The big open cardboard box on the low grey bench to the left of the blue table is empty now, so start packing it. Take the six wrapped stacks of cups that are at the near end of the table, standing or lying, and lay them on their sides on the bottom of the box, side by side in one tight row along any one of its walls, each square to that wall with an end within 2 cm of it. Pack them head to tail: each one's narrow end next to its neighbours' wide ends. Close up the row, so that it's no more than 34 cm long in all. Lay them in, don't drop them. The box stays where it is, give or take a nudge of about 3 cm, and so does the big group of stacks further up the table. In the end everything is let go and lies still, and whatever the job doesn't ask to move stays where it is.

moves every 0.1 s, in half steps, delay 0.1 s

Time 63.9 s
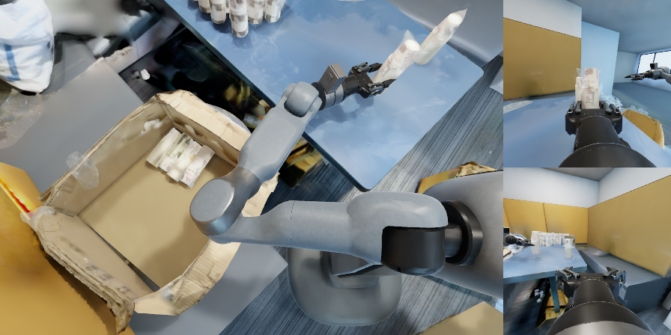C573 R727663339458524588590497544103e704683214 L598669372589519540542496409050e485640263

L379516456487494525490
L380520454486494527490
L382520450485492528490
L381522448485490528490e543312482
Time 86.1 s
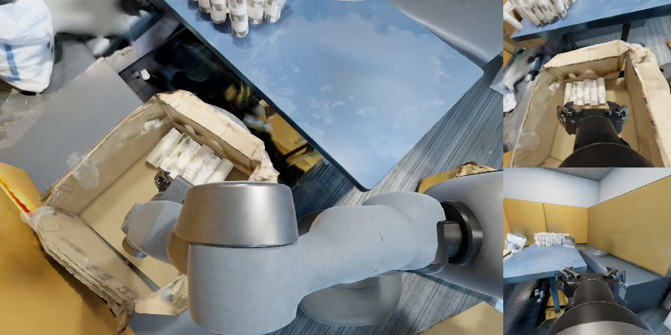C573 R727663339458524588590497544103e704683214 L451702297498588547580530448102e502560247

done
